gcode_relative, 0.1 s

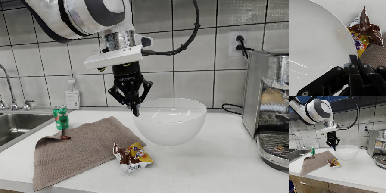R 452 -204 156, 0 -13 -99, 1 99 -13, 3. Camera -10 -343 333, 94 22 -26, 21 -98 -6

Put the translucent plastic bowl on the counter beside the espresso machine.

G91 G1 X0.2 Y-8.1 Z0.1 A0.0 B0.0 C0.0 S0.0
